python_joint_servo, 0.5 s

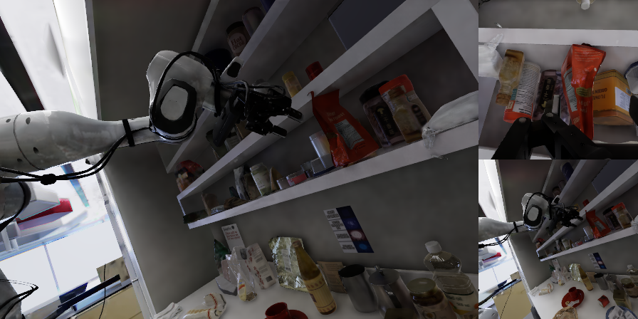R joints 36 -13 -57 -105 -2 145 -20, 629 -279 641, 73 -14 -67, 10 99 -10, 71. Camera 189 -666 543, 55 82 13, 79 -46 -41
arm.servo_j([0.627, -0.232, -0.987, -1.839, -0.030, 2.530, -0.357])
arm.gripper.move(0.071)

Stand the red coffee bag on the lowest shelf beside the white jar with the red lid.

arm.servo_j([0.628, -0.231, -0.988, -1.849, -0.035, 2.545, -0.355])
